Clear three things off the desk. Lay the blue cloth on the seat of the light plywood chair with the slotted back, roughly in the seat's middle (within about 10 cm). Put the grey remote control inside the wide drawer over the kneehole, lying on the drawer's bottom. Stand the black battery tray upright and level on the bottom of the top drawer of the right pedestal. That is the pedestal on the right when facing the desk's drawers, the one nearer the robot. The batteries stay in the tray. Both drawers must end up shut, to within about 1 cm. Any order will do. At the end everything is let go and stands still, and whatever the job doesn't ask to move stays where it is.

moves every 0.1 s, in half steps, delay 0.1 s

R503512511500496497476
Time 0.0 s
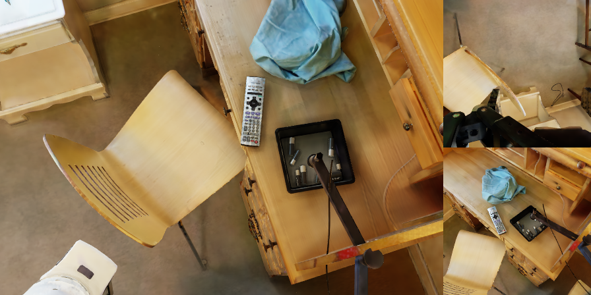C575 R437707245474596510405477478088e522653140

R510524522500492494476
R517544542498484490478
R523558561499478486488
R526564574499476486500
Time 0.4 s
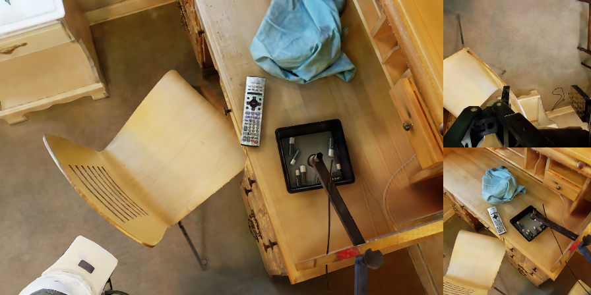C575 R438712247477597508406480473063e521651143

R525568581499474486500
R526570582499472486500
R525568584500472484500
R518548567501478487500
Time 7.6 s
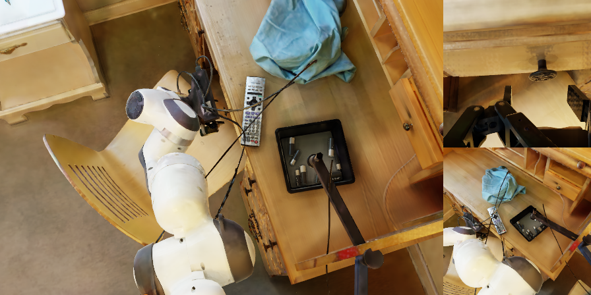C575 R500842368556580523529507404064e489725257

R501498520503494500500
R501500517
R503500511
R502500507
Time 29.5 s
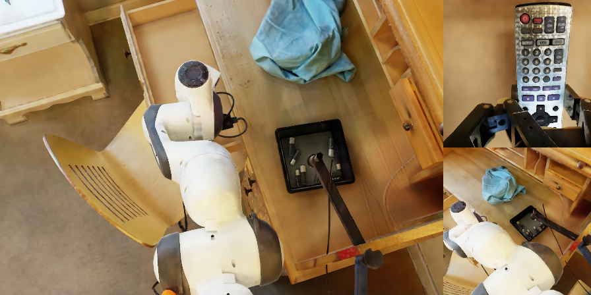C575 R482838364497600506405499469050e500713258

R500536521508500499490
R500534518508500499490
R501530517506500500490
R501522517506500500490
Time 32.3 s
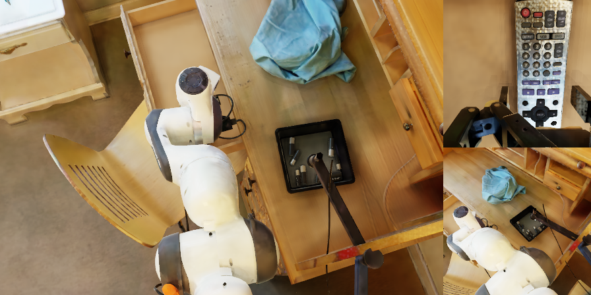C575 R482846368497599511405501469070e499722258

R494398476495484493500
R490382469494474489500
R475380459492462482460
R463386451489454477460
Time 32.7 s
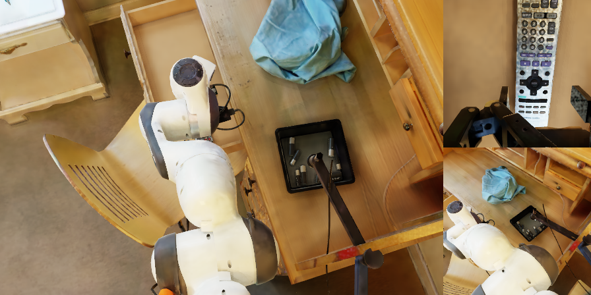C575 R479831371499599514408505461068e497713257

R447408448487452475460
R436428449487452475460
R449454452488462481460
R448474456490462481460
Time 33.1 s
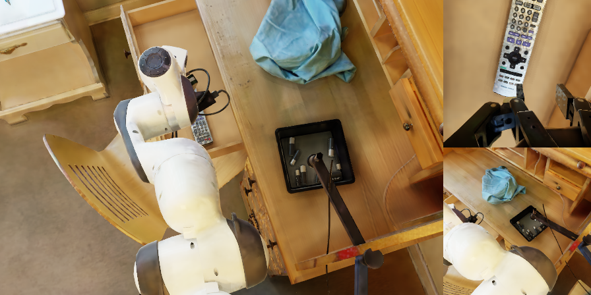C575 R468818369507599514420514442031e492704255

R445486459489460479469
R455490463490464481478
R444494467490464481488
R436496473492462479500
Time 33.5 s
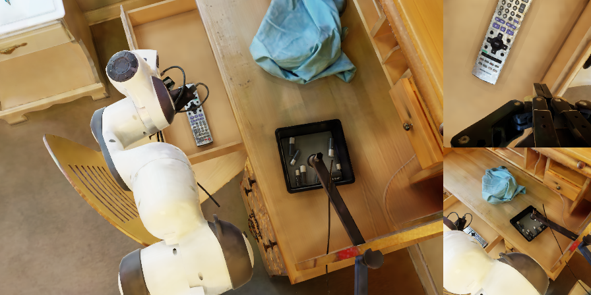C575 R457817365512598514432519429000e486704253

R443500476492464482500
R437512481492462479500
R435524483493458478500
R454526489493466481500
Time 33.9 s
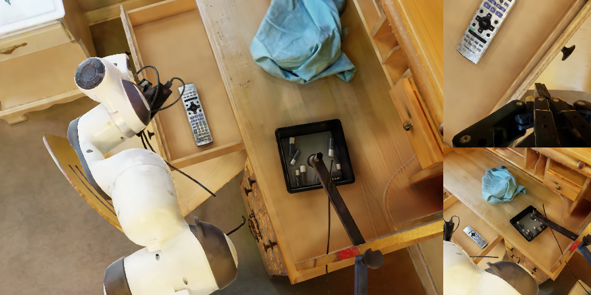C575 R446816363517597516448523418000e480706251

R465550491494462479500
R478570494493458478500
R494562498495466482500
R501574499495468482500
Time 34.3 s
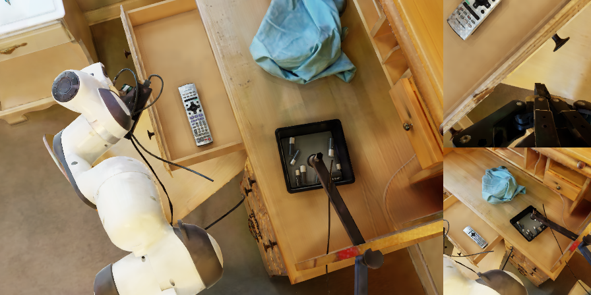C575 R439822361522596519463526411000e475712251

R506580502495466482500
R506570505496468483500
R516572509496472486500
R526572513498474487500
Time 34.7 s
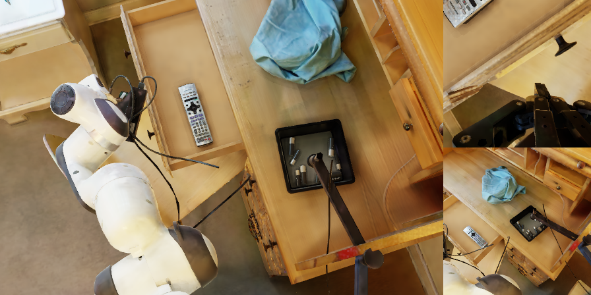C575 R439834360527594521480527406000e473722251

R545556521499480492500
R561542528501486493500
R580524533501490490500
R593510534502492489500
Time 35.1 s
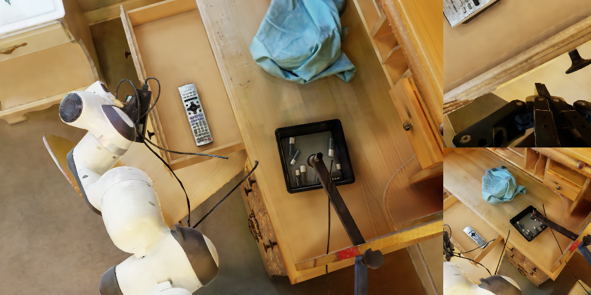C575 R446841363531592524488528405000e474728251

R577506528502492489500
R588504530503492484500
R601504531504490480500
R604504531504490477500
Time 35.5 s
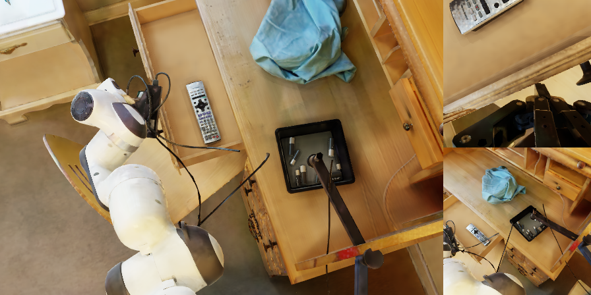C575 R455840367535590527492531405000e476729252

R614504531506490476500
R618504533505492473500
R614504529506492476500
R615504530506492476500
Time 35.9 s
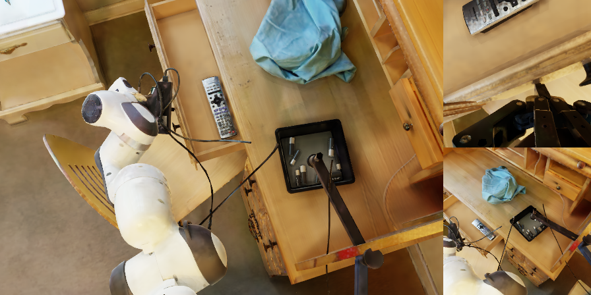C575 R468841371544584532499536407000e478730253

R618502530506494476500
R614502529506494476500
R618502530506496476500
R619502531507496477500
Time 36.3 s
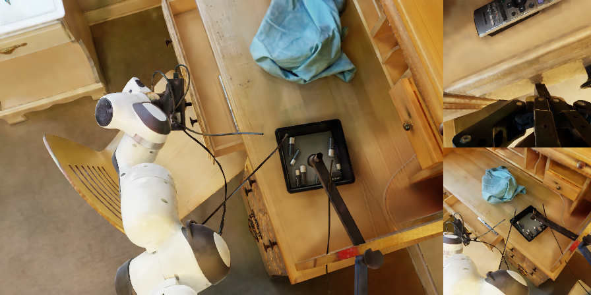C575 R480840375552577536508538408000e479732253

R608502529507498480500
R604502528506498484500
R598504525505500486500
R583504521504500490500
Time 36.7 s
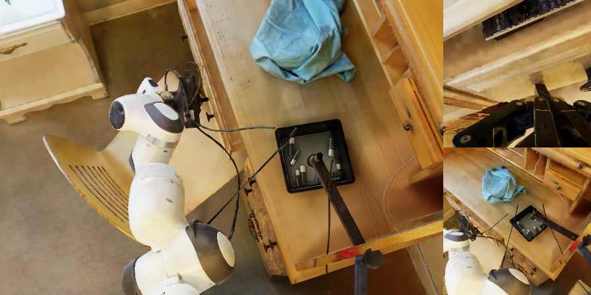C575 R492840379558571540513540409000e482734254

R576504520502502494500
R570504517
R562504515
R557504514
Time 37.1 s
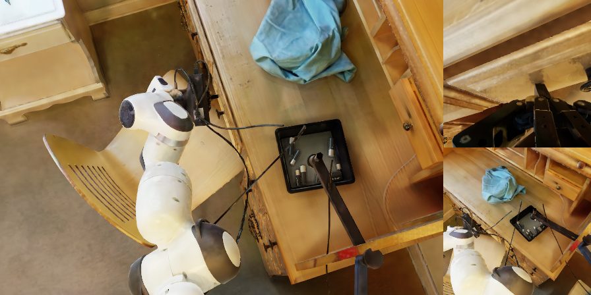C575 R498840381559570541513541410000e484736254

R555504514
R553504512
R549504511
R549504511
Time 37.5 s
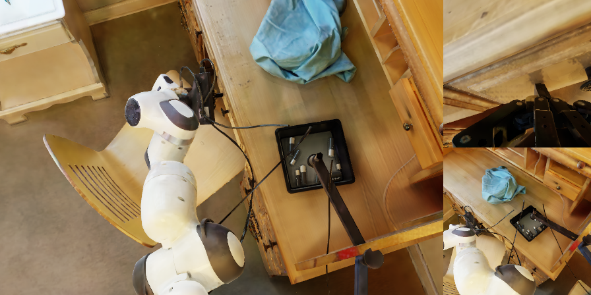C575 R501840382559570540512542410000e486737255

R550504510
R547504510
R543504509
R544504507
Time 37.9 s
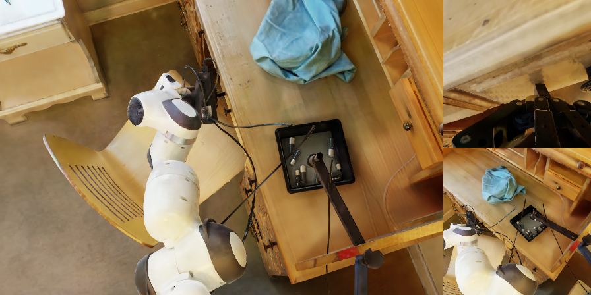C575 R502840382559570541512542410000e487737255

R544504507
R544504507
R544504507
R544504504
R544504504
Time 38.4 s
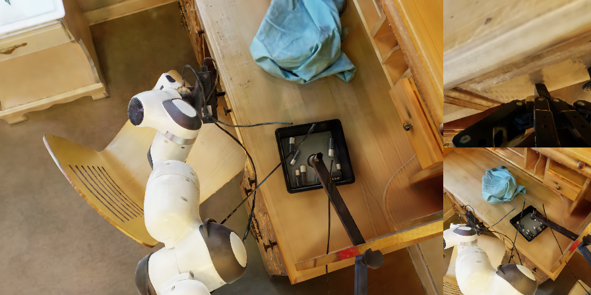C575 R502840383559570541513542410000e487737255

R544504504
R533498499
R521492497
R494472489499502499540
R468454482497502500540
R446422479499504510540
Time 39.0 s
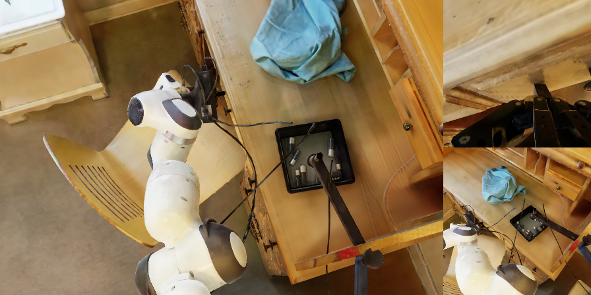C575 R501839384559569542514542411011e486735255

R433398476498508517540
R446376473499514528540
R463368472498516538540
R494368471497518546540
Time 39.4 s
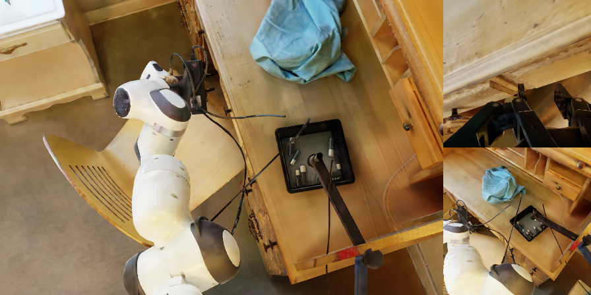C575 R493821387554571544509547412046e484723255

R516372466497518548540
R538380467496516550534
R546384466495512551525
R555392468495510551516
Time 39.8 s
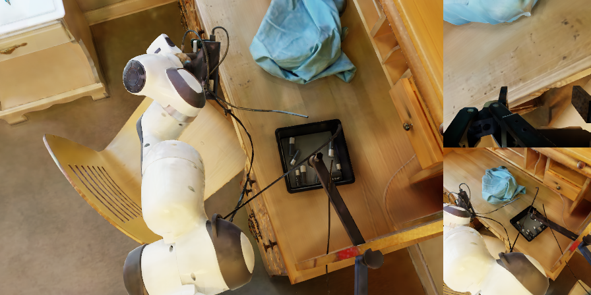C575 R500800390543579544491552415080e491704254

R556396473496508550507
R564412479499508550500
R567424485499506550500
R564452488500504545500
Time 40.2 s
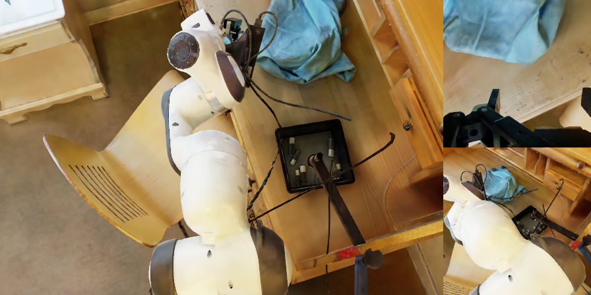C575 R515783393527586544474550417088e504693253

R553474491500502540500
R536492492498502533500
R514500494497500527500
R500500500499498523500
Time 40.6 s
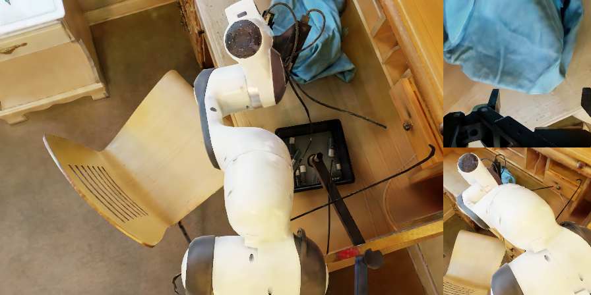C575 R529779393516588544464547420088e515690252

R492502503500496521500
R490504505500496518500
R490508505498496517500
R488510505500496516500
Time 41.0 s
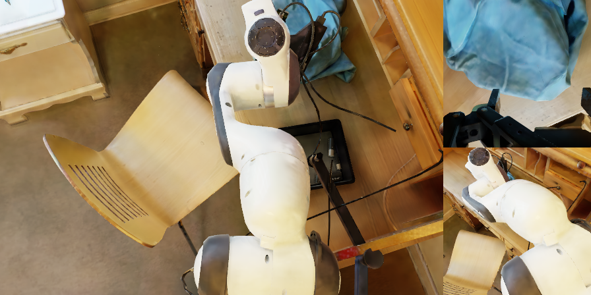C575 R533778394512589545460545420088e519691251

R485510505498496514500
R483508504498496514500
R483508504498496514500
R482508503498496511500
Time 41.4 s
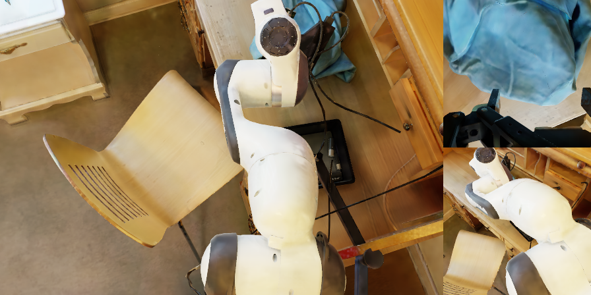C575 R536778395509589546458545421088e521692252

R476508500496496510500
R472508499496496510500
R466508496496494510500
R466508496496494510500
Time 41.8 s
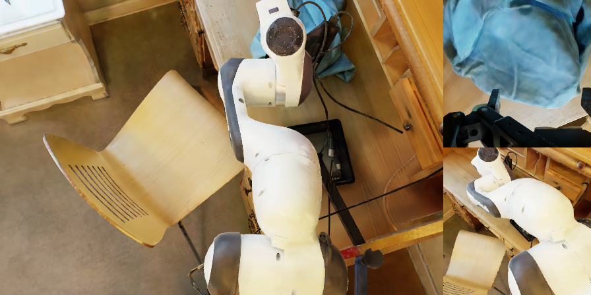C575 R537778396509588546457545422088e522693252

R467508495495494509500
R469508496496494507500
R473508495496496507500
R483506495496498504500
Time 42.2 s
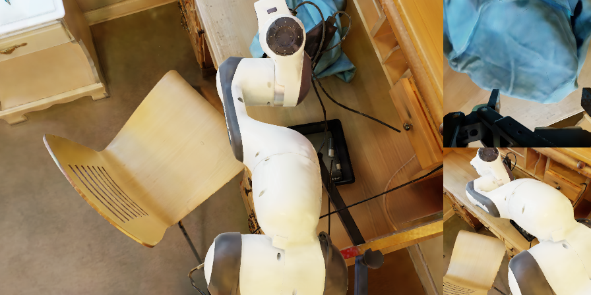C575 R534779396505589546458543421088e522693252

R493502496
hold
hold
hold
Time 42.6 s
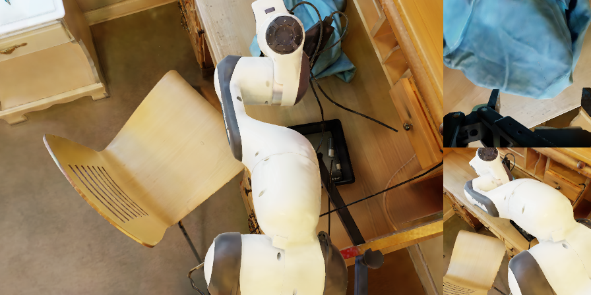C575 R533779395504589545457542420088e522693252

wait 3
R499510499
R497518500
R497540503
R498558506
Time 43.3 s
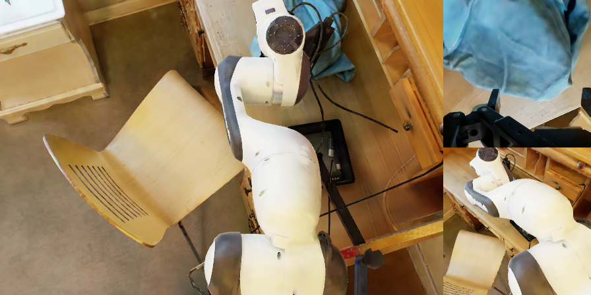C575 R533781395504590544457541419088e522695253

R498568511
R498568517
R499556523507498498500
R499544526508498497500
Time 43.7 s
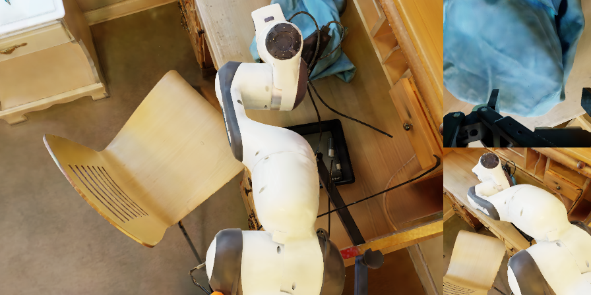C575 R533792394503591541457539418088e522700254

R499534526508498497500
R499524526508500497500
R500518524508500497500
R500514521508500497500
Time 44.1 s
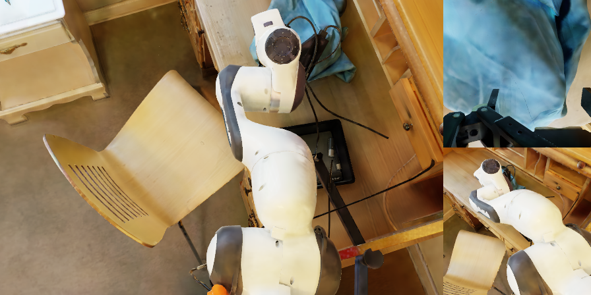C575 R533797395503591542457539419088e523705256

R501514520507500495500
R500514518507498495500
R500516518507498495500
R500512516507498495500
